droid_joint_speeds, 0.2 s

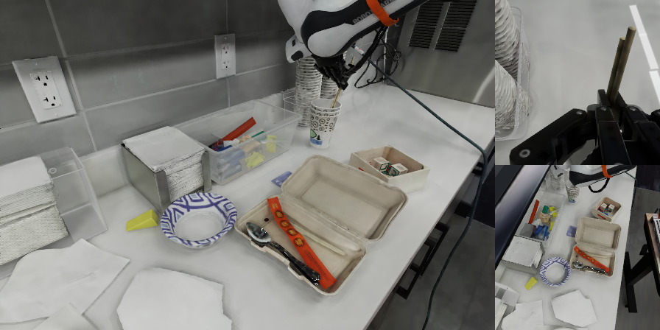R joints -4 30 -15 -87 -37 106 -71, 595 -338 193, -28 -61 -74, -92 39 3, 9. Camera 393 495 431, 45 -71 -54, -84 -54 1

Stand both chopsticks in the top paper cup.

[0.00, 0.03, 0.00, -0.01, -0.01, 0.02, 0.02, 1.00]
